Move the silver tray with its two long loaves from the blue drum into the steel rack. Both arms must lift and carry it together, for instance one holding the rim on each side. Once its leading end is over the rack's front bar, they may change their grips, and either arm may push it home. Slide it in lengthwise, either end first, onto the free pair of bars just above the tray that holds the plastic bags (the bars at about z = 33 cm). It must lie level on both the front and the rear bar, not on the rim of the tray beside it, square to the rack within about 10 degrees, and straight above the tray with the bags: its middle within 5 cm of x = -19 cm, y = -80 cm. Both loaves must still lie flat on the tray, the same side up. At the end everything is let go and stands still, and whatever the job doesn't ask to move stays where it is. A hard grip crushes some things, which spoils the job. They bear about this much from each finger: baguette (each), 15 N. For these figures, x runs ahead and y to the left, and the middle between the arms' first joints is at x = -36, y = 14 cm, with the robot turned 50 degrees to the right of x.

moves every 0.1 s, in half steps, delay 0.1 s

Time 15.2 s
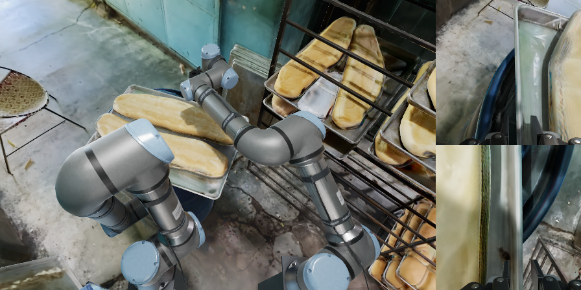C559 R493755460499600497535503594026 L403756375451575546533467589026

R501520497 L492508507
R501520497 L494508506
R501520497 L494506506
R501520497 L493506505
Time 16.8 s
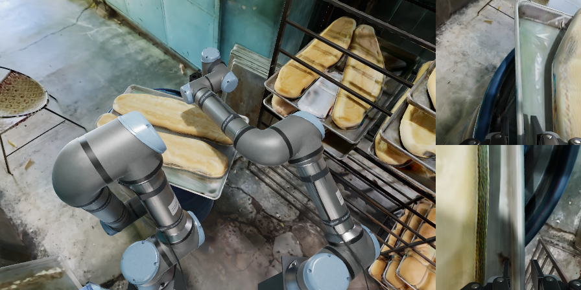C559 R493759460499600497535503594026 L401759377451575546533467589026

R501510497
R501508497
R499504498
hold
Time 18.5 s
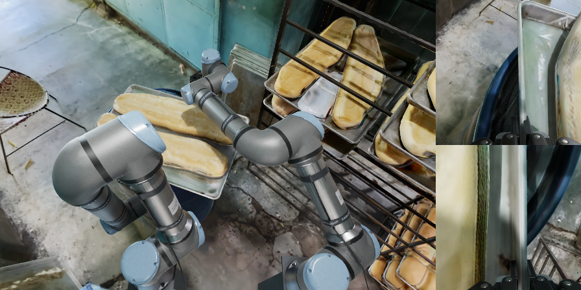C559 R493761460499600497535504594012 L400759377451575545532468589008

hold
hold
R499494498 L501494504
R501490497 L501488504
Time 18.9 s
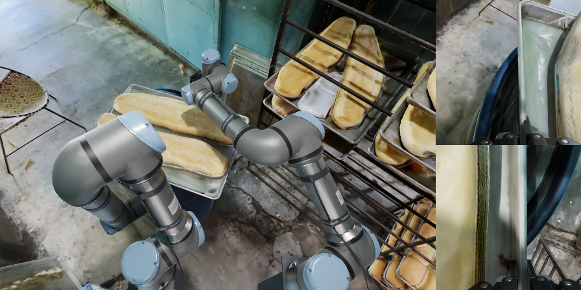C559 R493761460499600497535503594012 L400759377451575545532468589008

R505478496 L502478506
R507468495 L502468506
R511456494500502500490 L503460509500504500492
R513448493500504500490 L504456511
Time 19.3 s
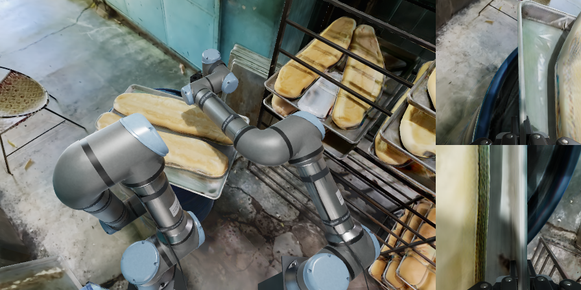C559 R494760460499600496535504594012 L400757377451575545532468589008

R514446493 L504454511500506500492
R516446492500506500490 L504454511500508500492
R514450493 L502458512503508501492
R516450490501506502490 L502458512503508501492
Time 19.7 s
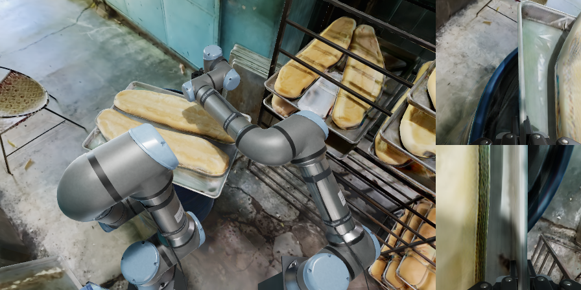C559 R496755459499600496537504593012 L401751378452575546534468588008

R517450488501508502490 L500458513503508501492
R519450487501508502490 L501458515500508500492
R520448484501508502490 L501456515500508500492
R519452487501508502490 L501460515500506500492
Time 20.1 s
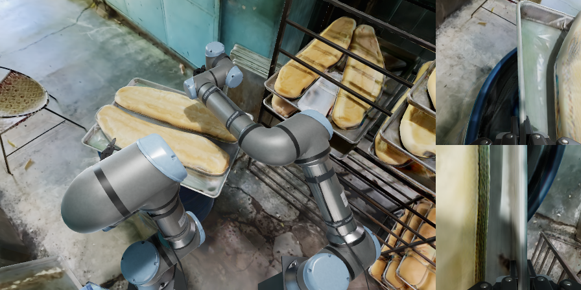C559 R498750458499600496539504592012 L401747379453575548537468587008

R518452485501508502490 L501460515500508500492
R518452485501508502490 L501462515500508500492
R519452483501508502490 L499460515500508500492
R521452482503508501490 L500460517502510499492
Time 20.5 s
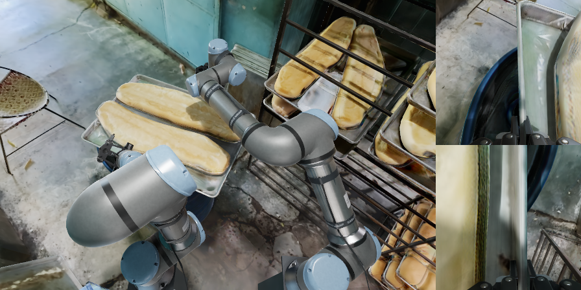C559 R501745456499600496542504591012 L401742381455575549540468586008

R519454483503508501490 L499462515502508499492
R519454483502508499490 L500462517502510499492
R521454482502510499490 L502462516500510500492
R521454482500510500490 L502462518500510500492
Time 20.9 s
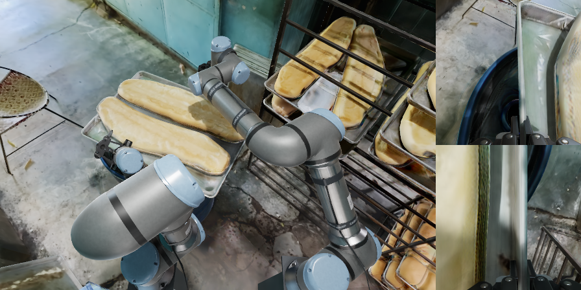C559 R504741454499600496545504589012 L401739382457575550542468585008

R522454479500510500490 L502460518501510502492
R521458482501510502490 L502464516501510502492
R520458480501510502490 L502464518503510501492
R522458477501510502490 L500464519502510499492
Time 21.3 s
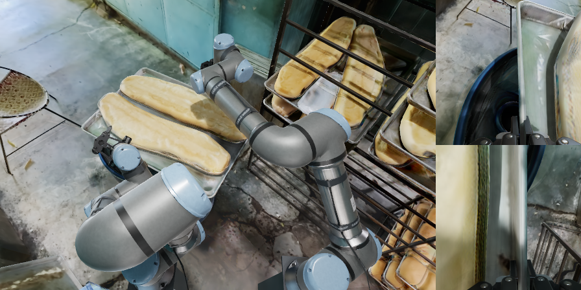C559 R507737452499600496549504587012 L401734384459575552546468583008

R522456477501510502490 L500464519502510499492
R524456477501510502490 L500462519500510500492
R520458478501510502490 L502466518500510500492
R522458477501510502490 L502464518500510500492
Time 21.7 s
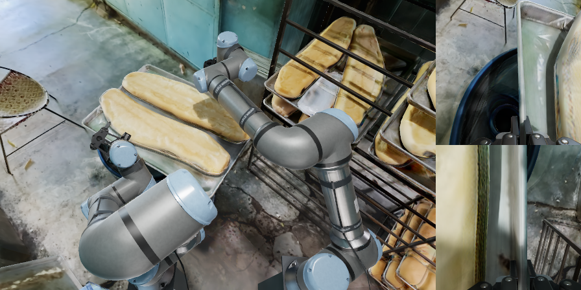C559 R509733449499600496552504585012 L401730386461575554549468581008

R521458476503510501490 L502464518500510500492
R521458476503510501490 L502464518500512500492
R523458475503510501490 L503464520500512500492
R520460478503510501490 L502466518502510499492
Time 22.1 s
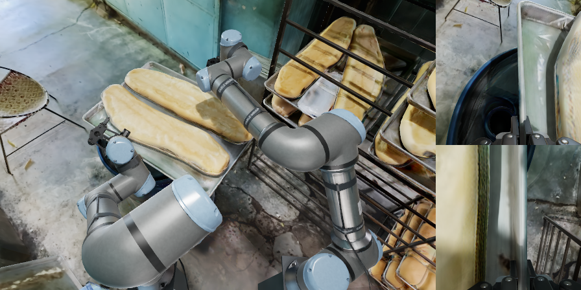C559 R512729446498600496556504583012 L402727388463575555553468579008

R522460477501510502490 L503466520502510499492
R521460476500512500490 L503466520502512499492
R522460473500512500490 L505466520502512499492
R522460473500512500490 L503464520501512502492
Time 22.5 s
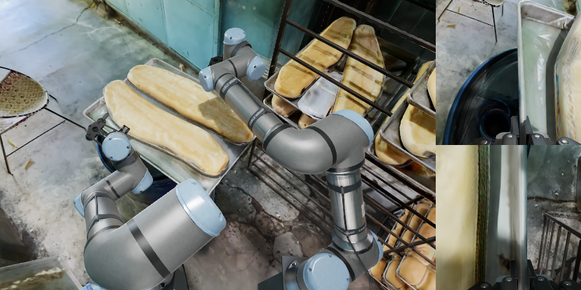C559 R515725444498600497559504580012 L402723390466575557556467576008

R520462474501510502490 L505468520501510502492
R520462474503510501490 L505466520501512502492
R520462474503510501490 L505466520500512500492
R522460471503512501490 L505466521500512500492
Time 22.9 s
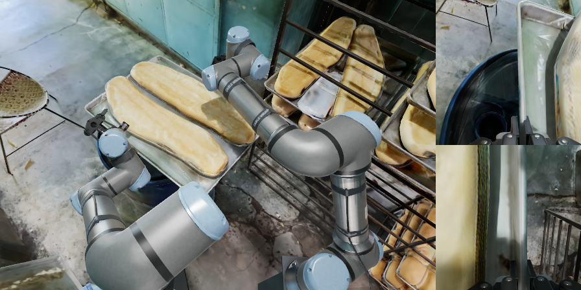C559 R518721440498600496563504577012 L402719392469575558560468573008

R522460471503512501490 L505466521500512500492
R520462474501512502490 L507468519502512499492
R520462474501512502490 L507468519502512499492
R520462472501512502490 L507468521502512499492
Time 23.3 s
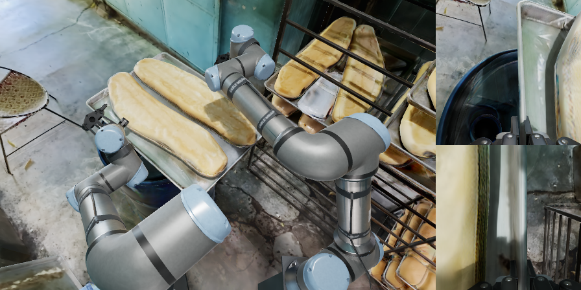C559 R520718437498600497567504574012 L403716394471575560563468571008

R519462470501512502490 L507466521500512500492
R521462469500512500490 L507466521500512500492
R519464470500510500490 L507468519500510500492
R519464470500510500490 L509470520500512500492
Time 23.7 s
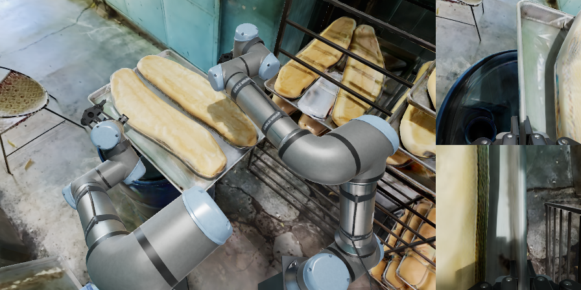C559 R523715434498600497570504571012 L404712397474575561566468568008

R519464470503510501490 L509468520503512501492
R521464469503512501490 L510468522503512501492
R520464467503512501490 L510466522503512501492
R519466470503512501490 L509470520500512500492
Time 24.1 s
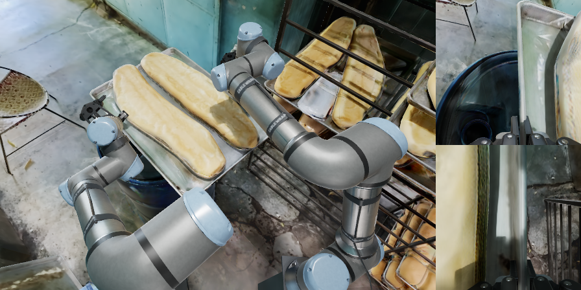C559 R526711430498600497574504567012 L404708399477575562570468564008

R519466470501512502490 L511470519500512500492
R518466468501512502490 L511470519500512500492
R520466467500512500490 L514468521500512500492
R520464465500512500490 L514468521500514500492
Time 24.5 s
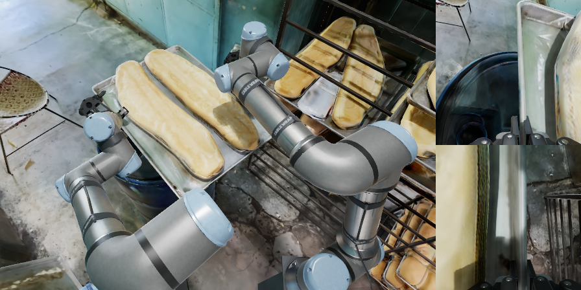C559 R528707426498600497577504564012 L406705401480575563572468561008

R518466468500510500490 L511470519500512500492
R518468466503512501490 L513470519502512499492
R518468466503512501490 L514470521502512499492
R518468466503512501490 L514470521502514499492
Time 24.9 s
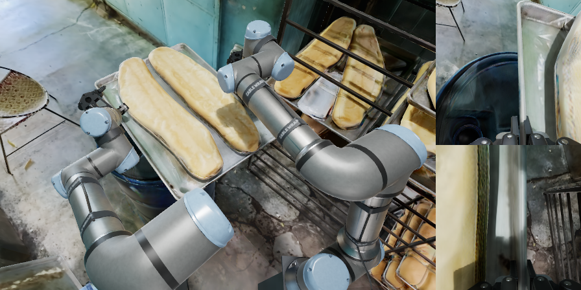C559 R530705423498600497580504560012 L407702403483575564575468558008

R518466466503512501490 L516468520502514499492
R516468469503512501490 L513472519500512500492
R518468466500512500490 L515472518500512500492
R517470464500512500490 L516474520500512500492
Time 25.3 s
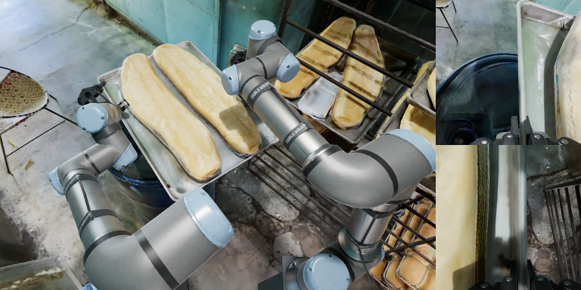C559 R533701418497600498583504556012 L408699405487575565578467553008

R516468462500512500490 L516474520500514500492
R518468462500512500490 L518472521500514500492
R515472465501512502490 L515474518500512500492
R515472465503512501490 L517474519500512500492
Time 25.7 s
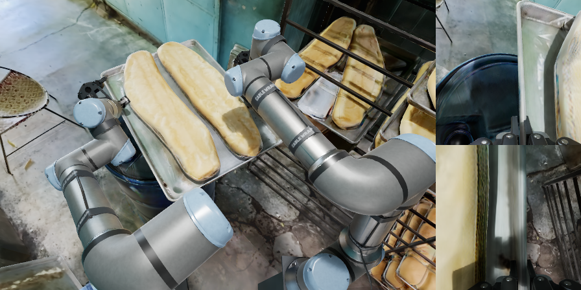C559 R535698415498600497585503552012 L410696407490575565580467550008

R514472463503512501490 L517474519500512500492
R516472460503512501490 L519474519500514500492
R516470460503512501490 L519474519502514499492
R514472463500512500490 L519476519502514499492
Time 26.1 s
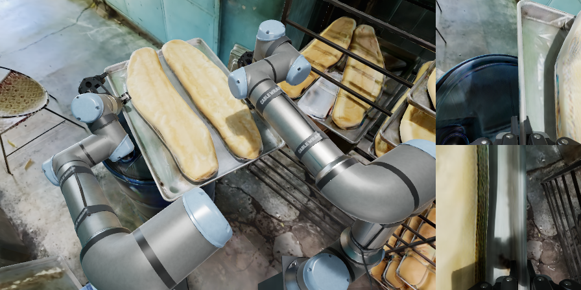C559 R537695410497600498588503547012 L412693410493575566583468545008

R514472463500512500490 L519476519502512499492
R514474463500512500490 L519476519500512500492
R516474460500512500490 L522476520501514502492
R515474459503512501490 L522476520500514500492
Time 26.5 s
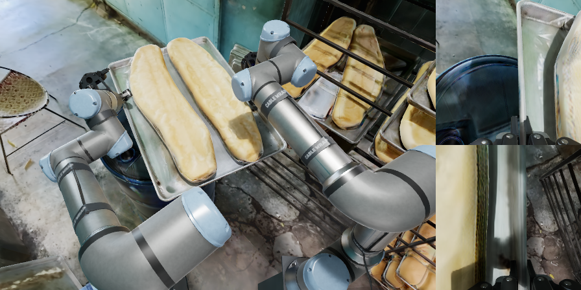C559 R539693405497600498590503542012 L414690412497575566585467541008

R514474461503512501490 L521478518500514500492
R514474461503512501490 L523478517500514500492
R514474461501512502490 L523478517500514500492
R513476459500512500490 L526478518500514500492
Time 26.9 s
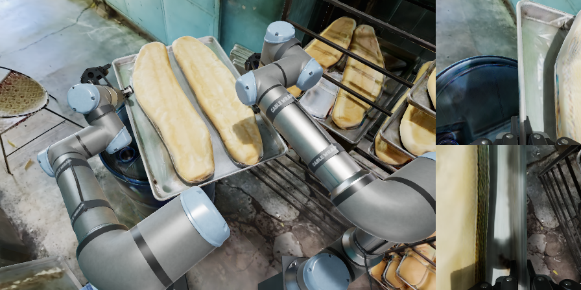C559 R540690401497600498592503538012 L416688413500575566587467537008

R515476459500514500490 L526478518502514499492
R512478462500512500490 L523480517502512499492
R513478459501512502490 L526480518502512499492
R513478459503512501490 L528480518500514500492
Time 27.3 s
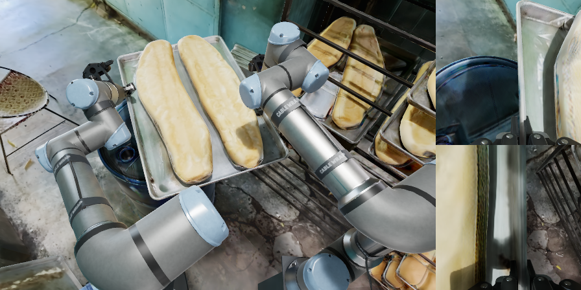C559 R542688396497600498594503533012 L419686415504575566589467531008

R514478457503514501490 L530480519500514500492
R514478455503514501490 L530478519500514500492
R511478460502514499490 L528480518500514500492
R511480460500514500490 L529482517500514500492
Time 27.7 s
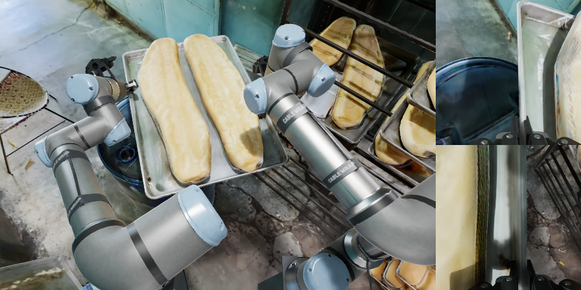C559 R544686391497600499596503527012 L422684418507575566591467527008

R513480459500514500490 L531482516500514500492
R512480457500514500490 L534482518500516500492
R514482457501514502490 L534482518502516499492
R511482460503512501490 L531484516502514499492
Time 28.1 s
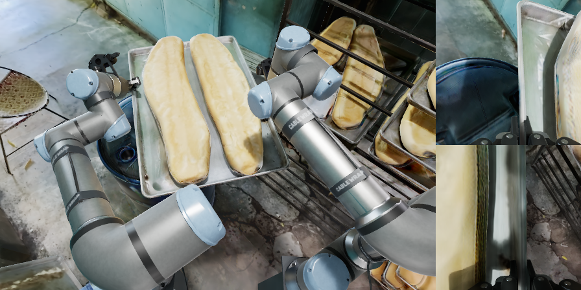C559 R546684386497600498598503522012 L425682419511575565592468521008

R511484458503512501490 L534484518502514499492
R512484457503512501490 L536486517500514500492
R512484455501514502490 L538486516500516500492
R514484455500514500490 L540486518500516500492
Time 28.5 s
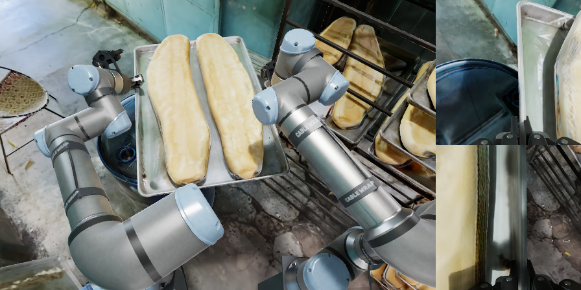C559 R547682382497600499598503517012 L428680421514575565593467517008

R511484460500514500490 L538486516500514500492
R511486458500514500490 L538486516500514500492
R512486457501514502490 L540486516500516500492
R512488455503514501490 L544488516502516499492
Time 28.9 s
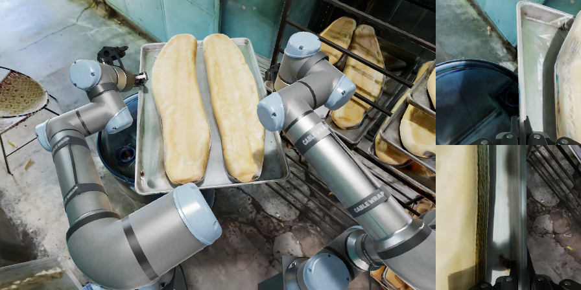C559 R549681376497600499599503511012 L433679423518575564594468511008

R513488453503516501490 L547488517502516499492
R511488458503514501490 L541488515502516499492
R511488458503514501490 L544490516500516500492
R511488458500514500490 L546490516500516500492
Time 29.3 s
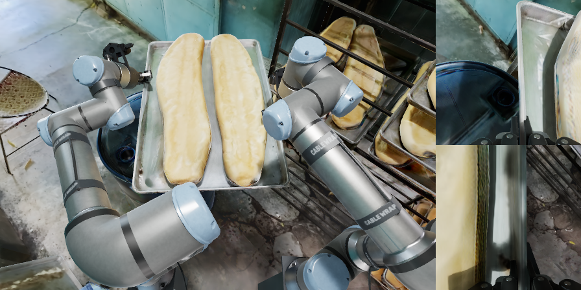C559 R551680371497600499600503505012 L437678425522575563594468505008

R512488455500516500490 L548490515500516500492
R514490455500516500490 L550490516500516500492
R511490458501514502490 L547490513499514498492
R511492460503514501490 L547492513499514498492
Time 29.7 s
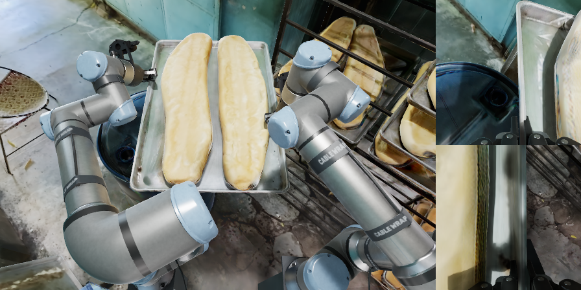C559 R552679366497600499600503498012 L443677427526575561595468499008

R511492460503514501490 L547492513499516498492
R511492458503514501490 L549492512500516500492
R511492458502514499490 L551494512500516500492
R510494462500514500490 L548494510502514499492
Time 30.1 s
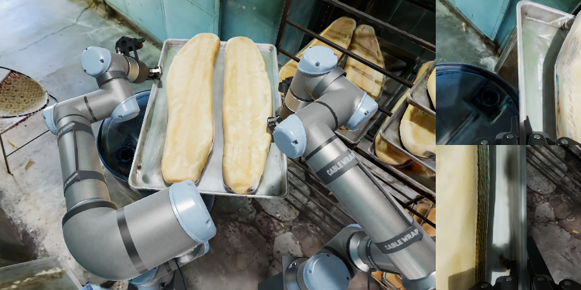C559 R554678361497600500600503492012 L448676428530575559594468493008

R510494462500514500490 L548494510502514499492
R510494462501514502490 L550494510502514499492
R512494462501514502490 L552494509500516500492
R511494460503514501490 L553494511500516500492
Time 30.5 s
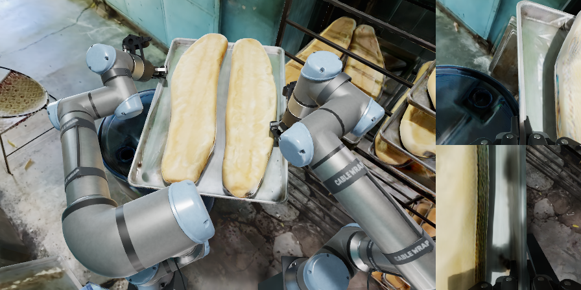C559 R555677356497600500599503486012 L453676429533575558594468488008

R511496464503512501490 L549494508500514500492
R509496465503512501490 L549496508500514500492
R509496467502512499490 L549496508499514498492
R511496464500512500490 L551496507499514498492
